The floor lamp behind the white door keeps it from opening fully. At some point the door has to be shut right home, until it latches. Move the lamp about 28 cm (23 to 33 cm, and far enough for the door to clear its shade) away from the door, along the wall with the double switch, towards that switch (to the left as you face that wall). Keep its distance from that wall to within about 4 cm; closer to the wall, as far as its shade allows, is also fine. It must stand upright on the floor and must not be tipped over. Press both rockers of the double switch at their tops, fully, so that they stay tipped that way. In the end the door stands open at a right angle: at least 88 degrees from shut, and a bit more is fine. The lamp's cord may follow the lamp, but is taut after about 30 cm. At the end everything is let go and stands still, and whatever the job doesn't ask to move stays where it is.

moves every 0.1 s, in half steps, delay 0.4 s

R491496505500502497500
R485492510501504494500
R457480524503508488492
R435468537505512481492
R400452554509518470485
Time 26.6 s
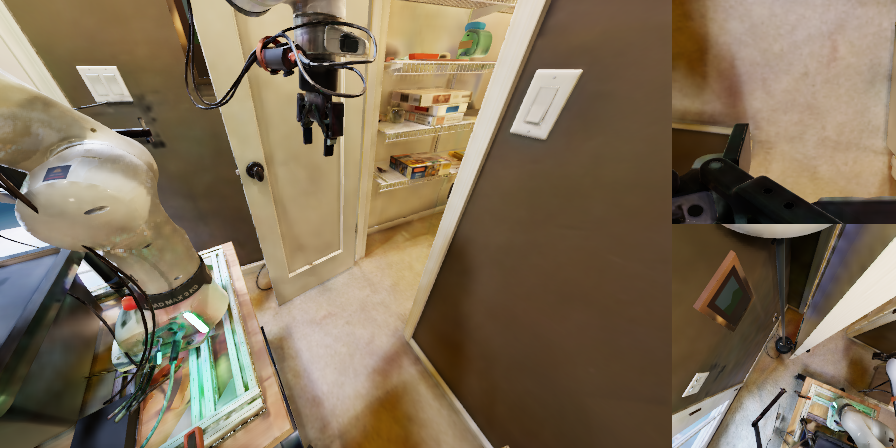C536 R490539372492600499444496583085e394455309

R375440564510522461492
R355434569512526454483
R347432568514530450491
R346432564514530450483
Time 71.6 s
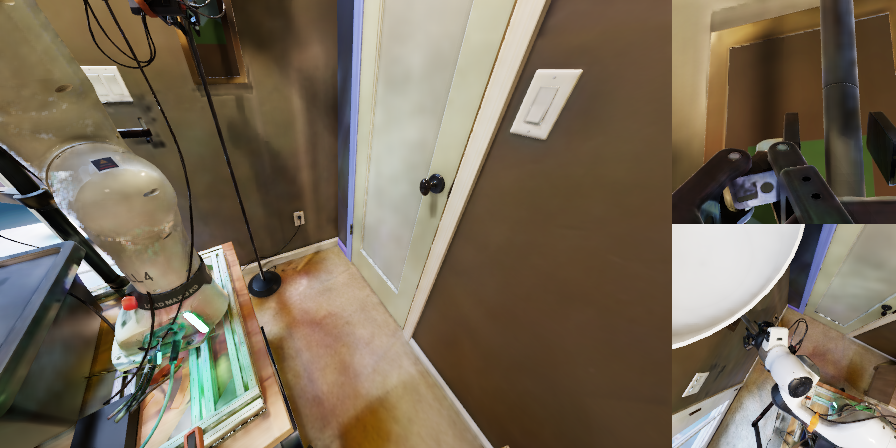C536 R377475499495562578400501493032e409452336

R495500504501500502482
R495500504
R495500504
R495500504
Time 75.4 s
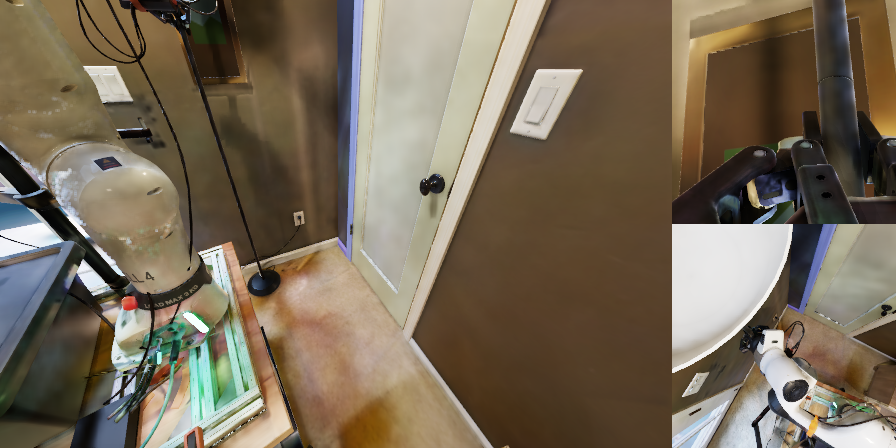C536 R372474498493564576400499492018e409452337

R529528505505504496540
R529528505505504496540
R529528505503504495540
R533572494491506492540
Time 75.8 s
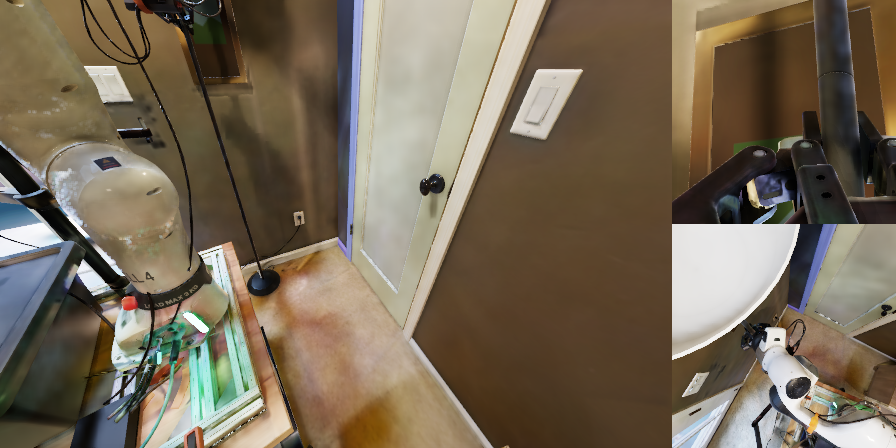C536 R373473500493563578400498493018e409452337

R527596492485506491533
R520594489485504494524
R511580488486504496515
R504560489490504497506
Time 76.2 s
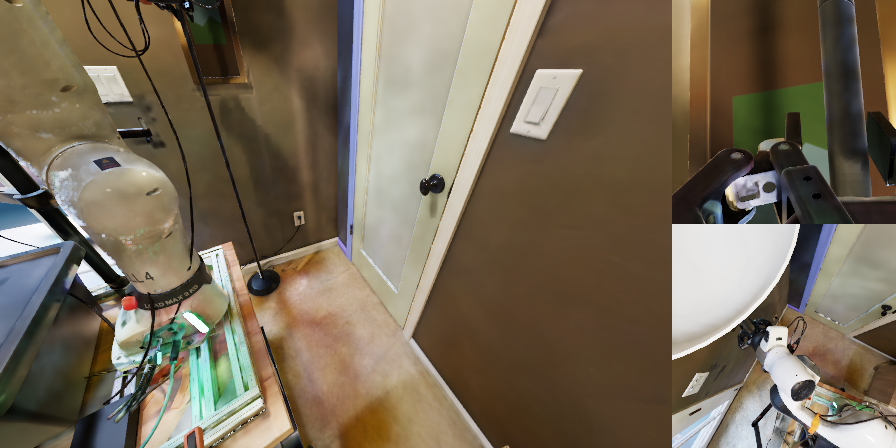C536 R374465502492556582400497492040e409452337

R501536492494504499500
R499516493
R499500496
R499494498
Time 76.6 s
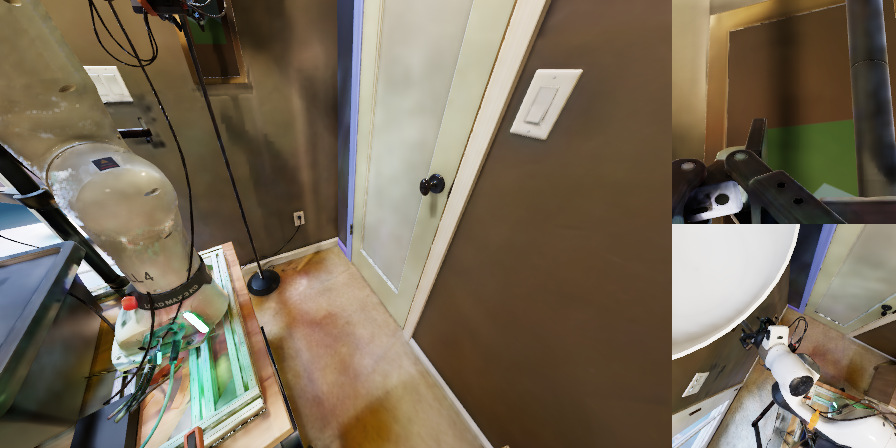C536 R377474501495560580400500493068e409452337

R500494500
hold
hold
hold
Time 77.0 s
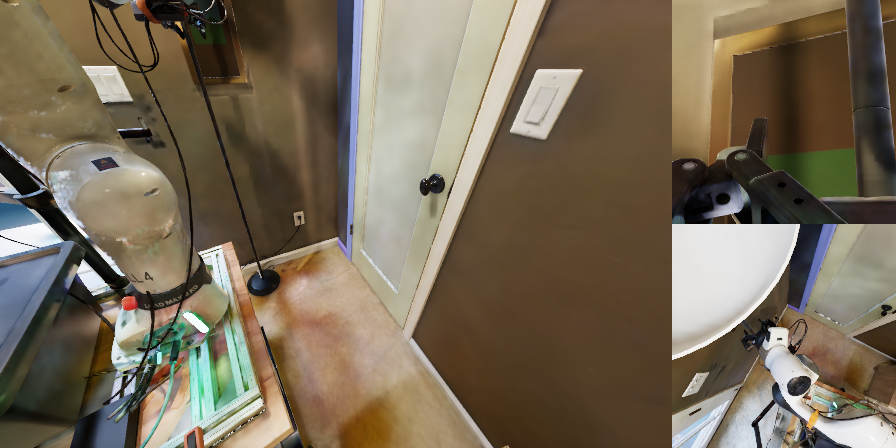C536 R377477500496561579400500495068e409452337

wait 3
R494498505
R489496506
R483492511498498501500
R480488516
R479486519
R482488519497496502500
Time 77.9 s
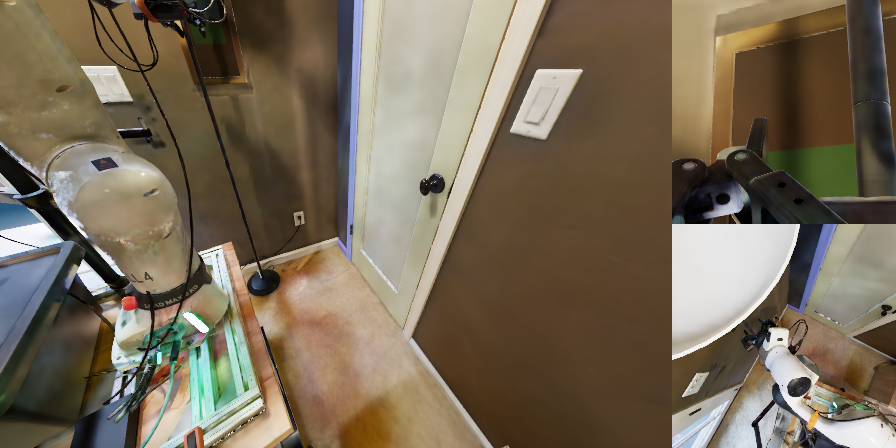C536 R377477500497561579400500495068e409452337

R490492516494498502460
R496494514494498502460
R497496510496498501460
R498498507496498501460
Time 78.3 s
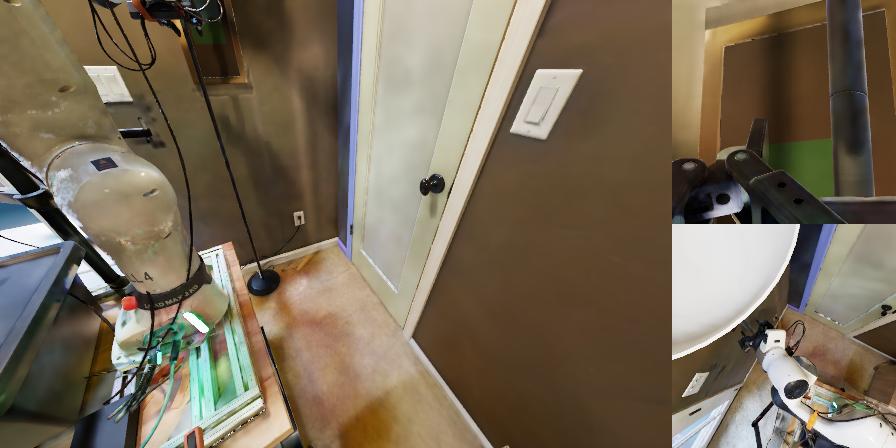C536 R374476501496560580400501495068e409452338

R499498506494500499460
R498498504496500498463
R497498505497498500472
R498498504498498501482
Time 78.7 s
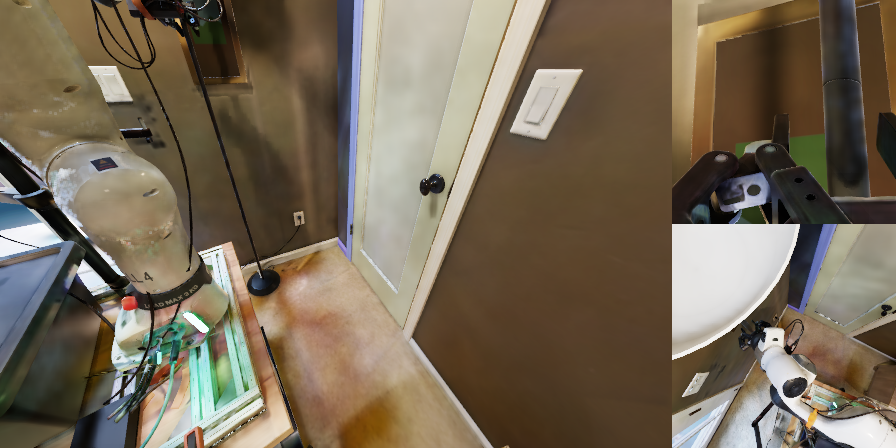C536 R374475502495561579400500494042e410452339

R498498504500498500483
R498498504500498500483
R498498504500498500483
R498498504
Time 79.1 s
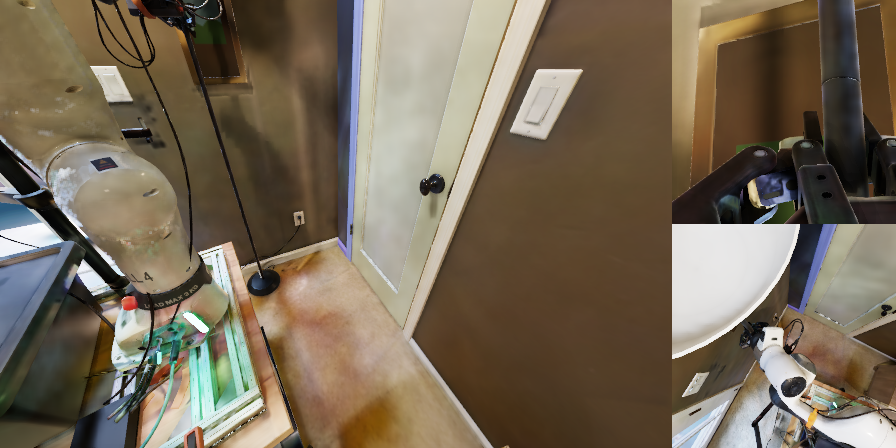C536 R374475502495562578400500494017e411452340

R498498504
R498498504
R498498504
R498484504
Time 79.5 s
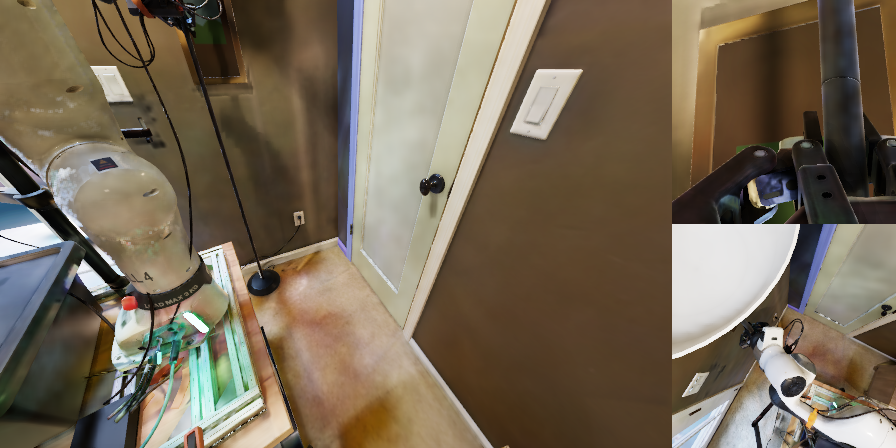C536 R374475502495562578400500494017e411453340

R498468504
R498468504
R499468506
R499468506
R498468507506498501490
R498466507507498499490
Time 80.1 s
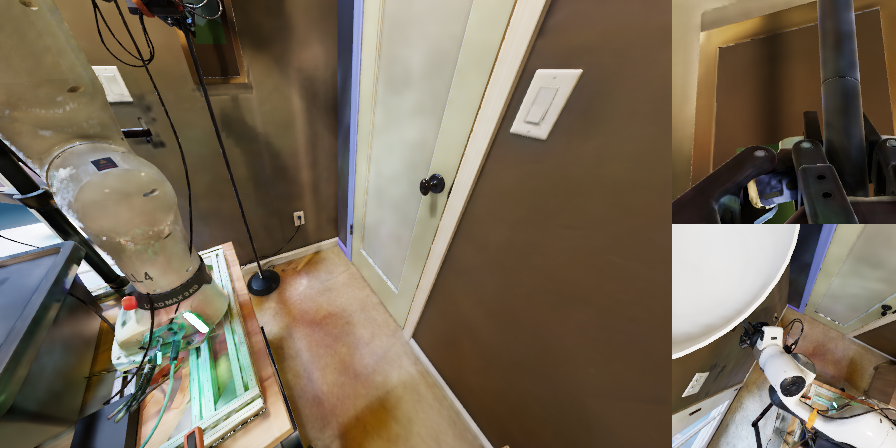C536 R374475502496563577400500495017e411453341

R498466507507498499490
R498466507507498499490
R498466507507498499490
R498466507507498499490
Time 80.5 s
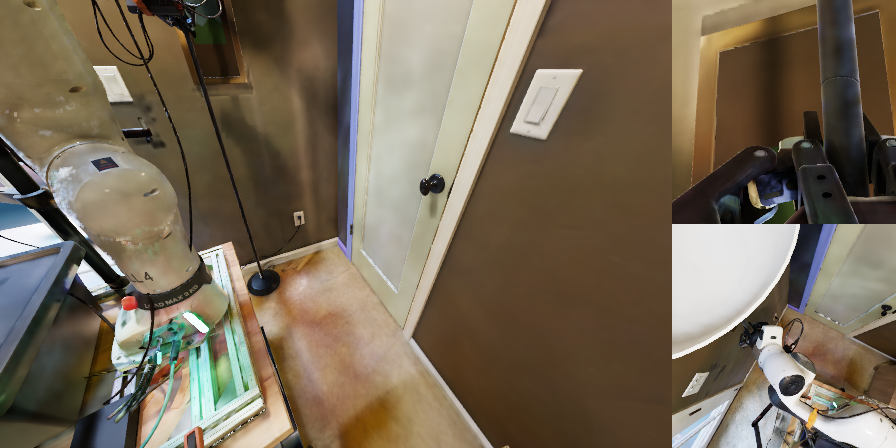C536 R374475502496564576400499495017e412453341

R498466507507496499490
R498466507507496499490
R498466507507496499490
R498466507507496499490
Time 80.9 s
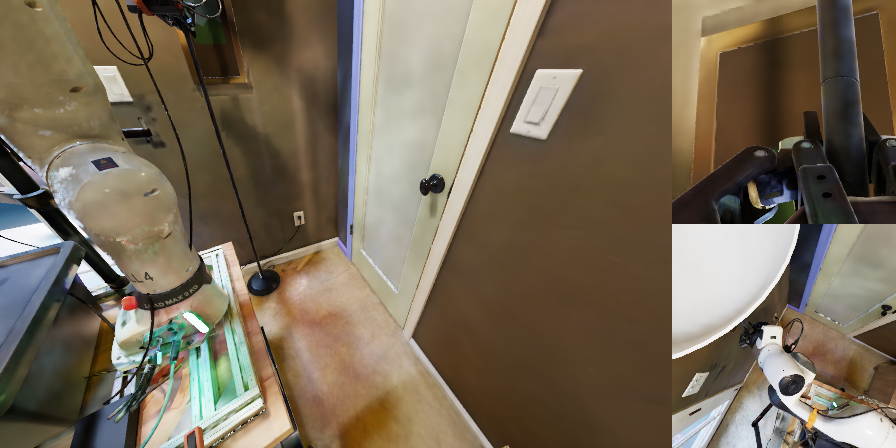C536 R374475502496565576400499495017e412453341

R494462502508496501490
R492458499508496501490
R485454494508496501490
R481450489508496501490
R474446483508496501490
R469442476508496501490
R462438469508498501490
R459434464510498500490
R456432458510498500490
R458428454510500500490
R460424450511502501490
R460422447511502501490
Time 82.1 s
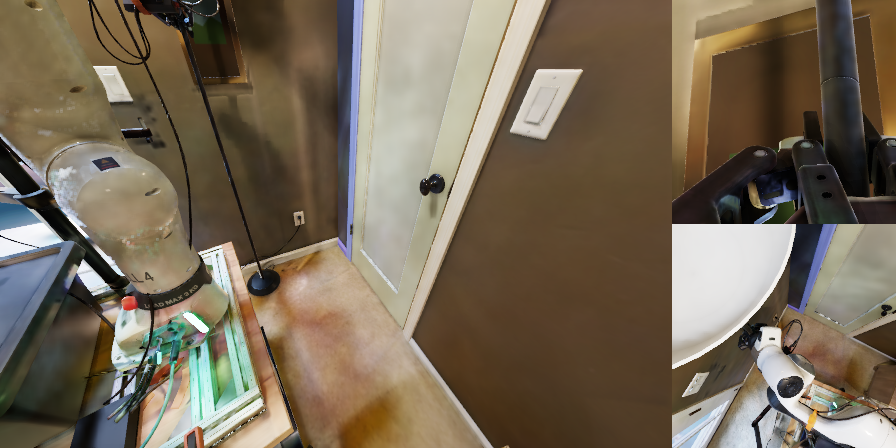C536 R371475501495565575400500494017e411453341

R459418446514502502490
R457414442515504503490
R451412439517504505490
R450408437517504505490
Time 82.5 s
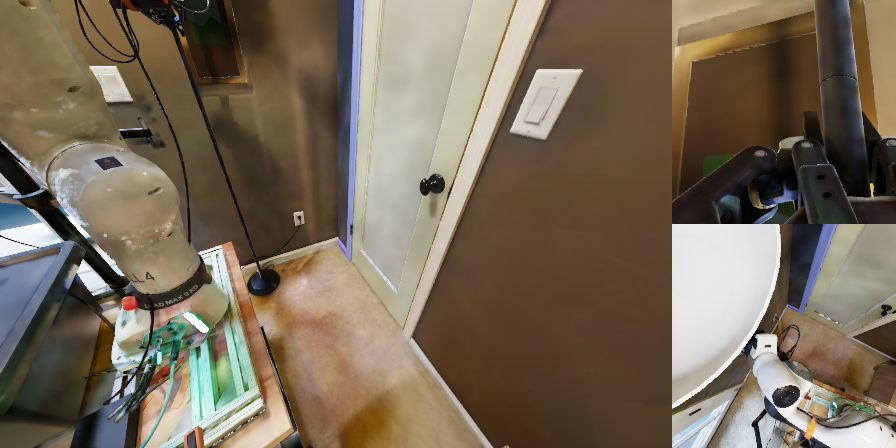C536 R366475497495567574400500492017e409452339

R449404436518506506490
R449402436518506506490
R449400436519506508490
R449398436519506508490
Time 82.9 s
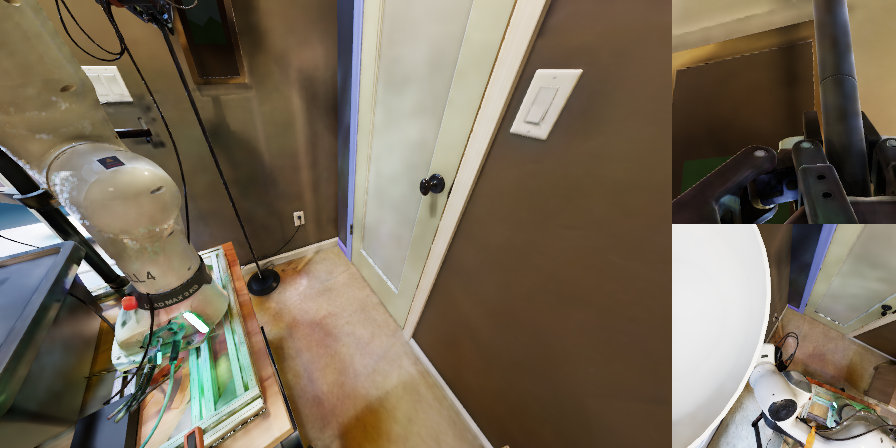C536 R360474491495568573400502491018e406452335

R450400437522506508490
R449400439522506508490
R450400440523506510490
R449400439522508511490
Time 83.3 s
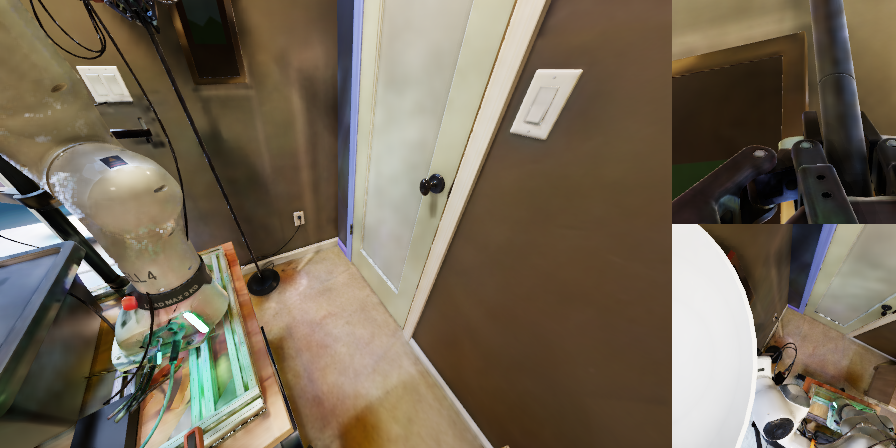C536 R353474484495569572400503491018e403452330

R450402440522508511490
R450402440522506511490
R452404443523506510490
R453408448522506511490
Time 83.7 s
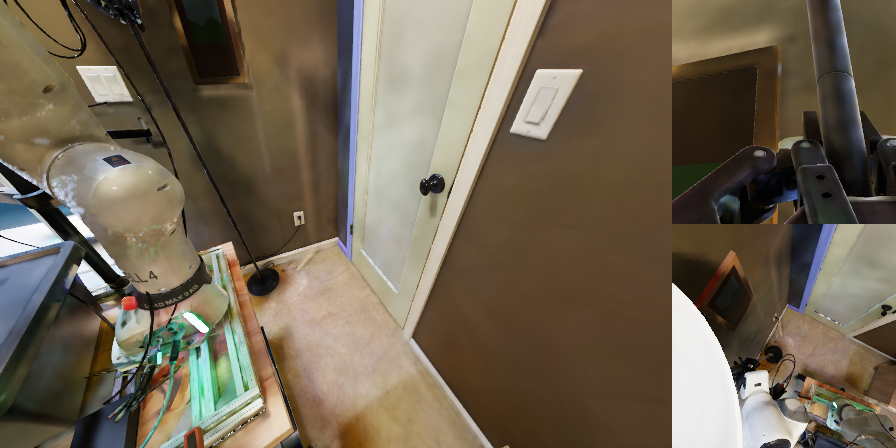C536 R346474477495569572401503490018e400452325

R461414454522506511490
R467420462522506511490
R479426473522506511490
R485434481520506512490
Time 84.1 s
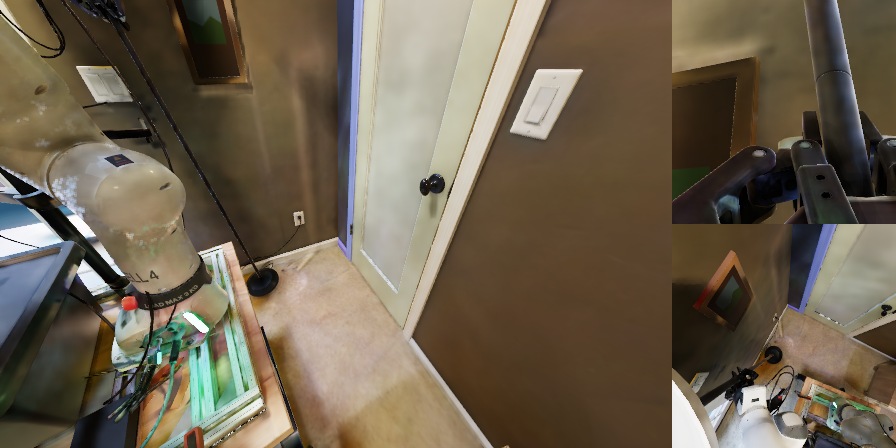C536 R339474470496570572400504491018e398453320

R491440489520504512490
R494448492520504512490
R493454495520504512490
R493460495518504513490
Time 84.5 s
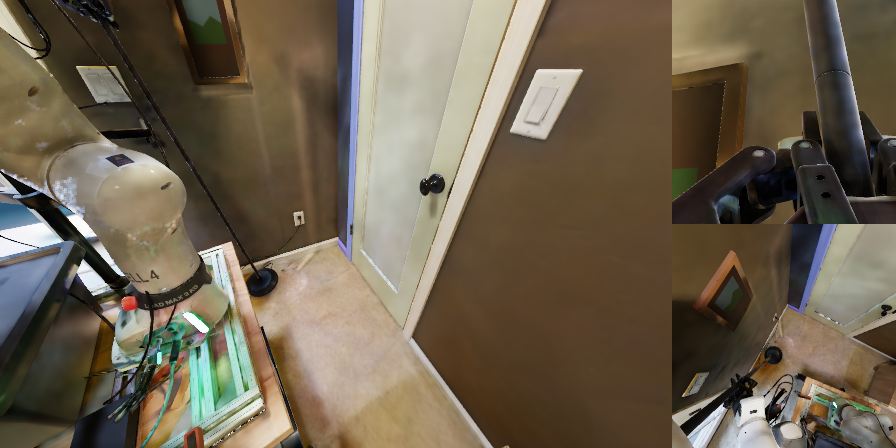C536 R335474466497569572400505491018e396453317

R496468495518504513490
R498474497517504512490
R498476497516504513490
R498482497514504512490
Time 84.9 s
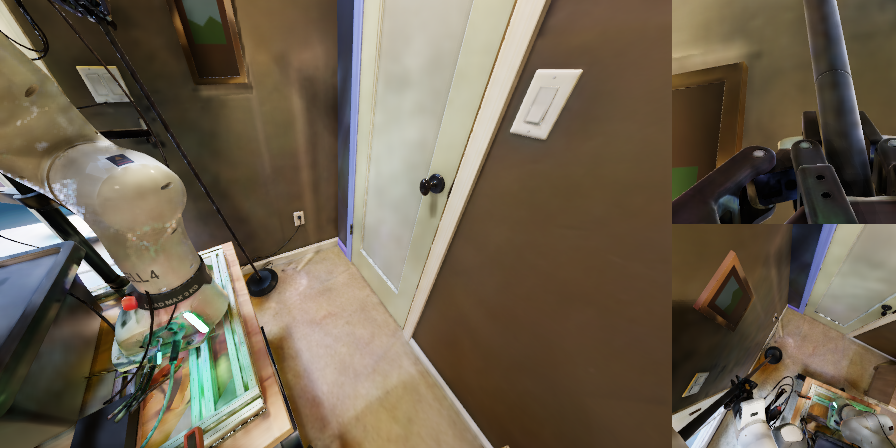C536 R335474465497568573400505492018e395454316

R499488496513504513490
R500490497512504511490
R500490497510504513490
R500492497510504513490
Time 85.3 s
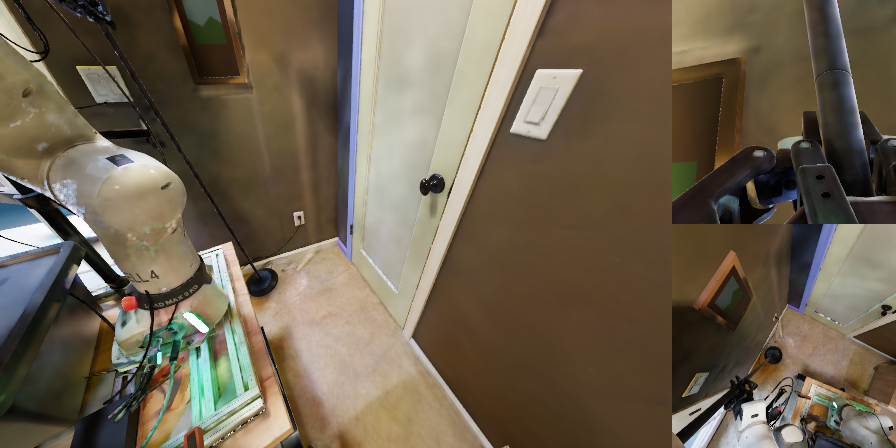C536 R334473465497566575400505492018e394454314

R500492497509504511490
R502492496509504511490
R502492496509504511490
R502492496509504511490
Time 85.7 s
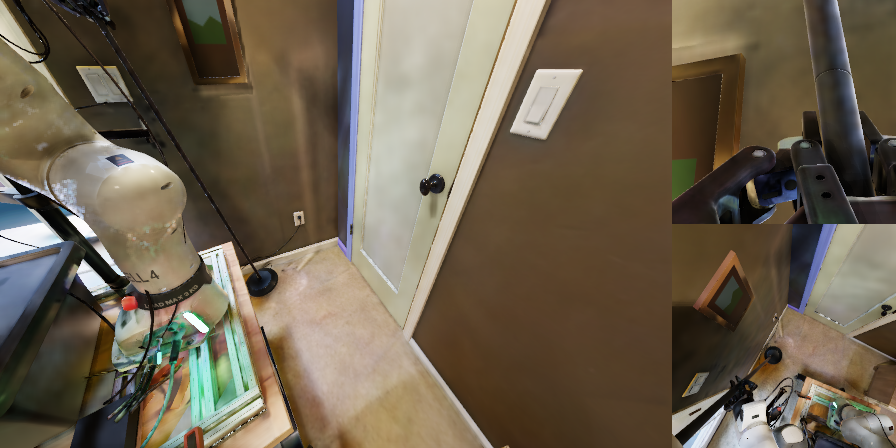C536 R334473465497565576400504492019e394454314

R501492494507504509490
R499492496506502508490
R498494497504502505490
R497494500
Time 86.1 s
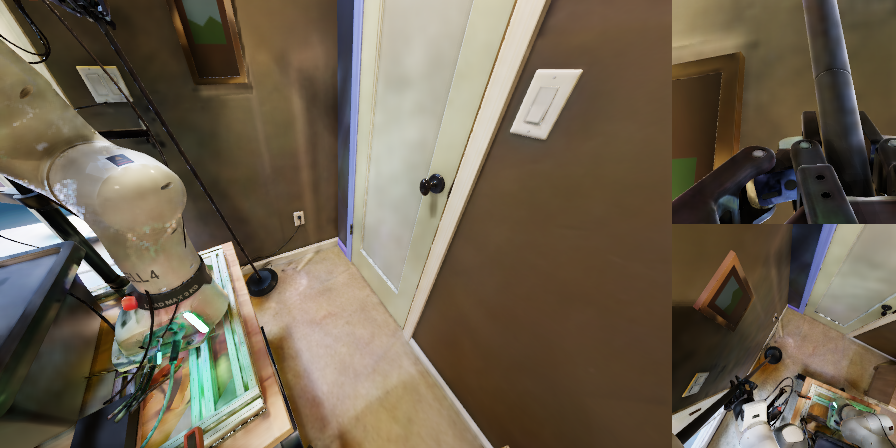C536 R334473465496564576400503492019e394454313

R496494501
R497494502
R497494502
R497494502
